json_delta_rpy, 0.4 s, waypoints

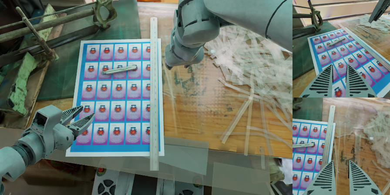R 605 -78 134, 25 5 -97, 21 -98 1, 43. L 420 206 100, 68 -27 -68, -38 -93 -1, 40. Camera 206 -48 802, 38 8 -92, 12 -99 -4

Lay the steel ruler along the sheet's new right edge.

{"done": true}
